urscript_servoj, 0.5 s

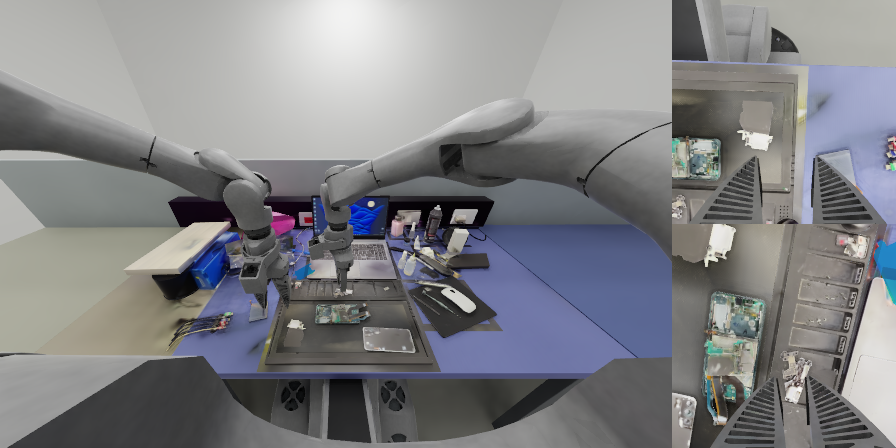R joints 17 -6 -119 -84 46 -52 53, 229 8 51, -2 -6 -100, 97 23 -3, 28. L joints -45 53 145 -123 8 -27 -56, 117 201 101, -1 0 -100, -4 100 0, 56. Base. Camera -236 26 573, 86 0 -51, 0 -100 0
servoj([0.3036, -0.1077, -2.0725, -1.4583, 0.8107, -0.9019, 0.9272]) # right
rq_move(195) # right
servoj([-0.7814, 0.9335, 2.5379, -2.1513, 0.1453, -0.4712, -0.9785]) # left
rq_move(136) # left
set_base([0.000, 0.000, 0.0000])

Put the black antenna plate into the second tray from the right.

servoj([0.2769, -0.0769, -2.0693, -1.4251, 0.8107, -0.9061, 0.9218]) # right
rq_move(194) # right
rq_move(133) # left
set_base([0.000, 0.000, 0.0002])
